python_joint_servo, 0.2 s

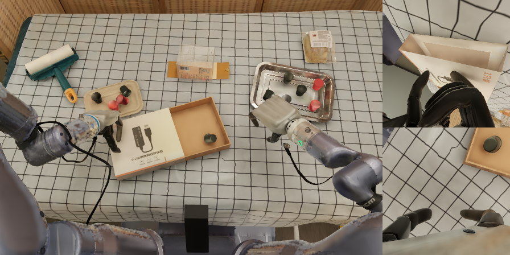R joints -3 -102 64 -111 -140 -25 -11, 345 -162 88, -11 13 -99, 78 62 0, 40, tips -3 93 120, -16 126 141, -25 79 102, -36 79 79, -53 78 71. L joints -68 -68 14 -115 8 50 28, 300 240 53, -24 -67 -70, 91 9 -40, 33, tips 38 85 123, 60 110 131, 54 77 86, 61 79 67, 72 81 52. Camera -3 -1 860, 41 4 -91, 7 -100 -2
right.servo_j([-0.045, -1.788, 1.116, -1.932, -2.447, -0.440, -0.190])
right.gripper.move(0.040)
right.move_thumb(-0.003, 0.093, 0.120)
right.move_index(-0.016, 0.126, 0.141)
right.move_middle(-0.025, 0.079, 0.102)
right.move_ring(-0.036, 0.079, 0.079)
right.move_little(-0.053, 0.078, 0.071)
left.servo_j([-1.195, -1.191, 0.239, -2.002, 0.131, 0.870, 0.490])
left.gripper.move(0.033)
left.move_thumb(0.038, 0.085, 0.123)
left.move_index(0.060, 0.110, 0.131)
left.move_middle(0.054, 0.077, 0.086)
left.move_ring(0.061, 0.079, 0.067)
left.move_little(0.072, 0.081, 0.052)

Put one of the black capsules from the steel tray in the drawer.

right.servo_j([0.022, -1.849, 1.197, -1.935, -2.504, -0.647, -0.079])
right.gripper.move(0.010)
right.move_thumb(-0.002, 0.096, 0.115)
right.move_index(-0.016, 0.120, 0.140)
left.servo_j([-1.206, -1.171, 0.239, -2.029, 0.123, 0.873, 0.492])
left.gripper.move(0.043)
left.move_thumb(0.038, 0.086, 0.123)
left.move_index(0.060, 0.114, 0.132)
